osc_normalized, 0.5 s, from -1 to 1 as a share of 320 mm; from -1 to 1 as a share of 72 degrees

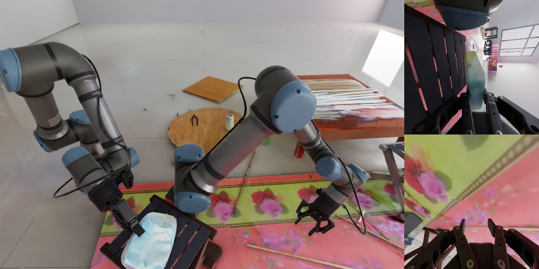R 93 -766 54, -43 34 -84, -21 -94 -28, 60. L -333 -325 333, -19 -91 -36, -7 -35 93, 32. Camera -538 -625 908, 71 37 -60, 46 -89 0

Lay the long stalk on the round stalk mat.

[-0.072, -0.030, 0.017, -0.379, -0.029, -0.239, -0.37, 0.000, 0.000, 0.000, 0.000, 0.000, 0.000, 1.00]
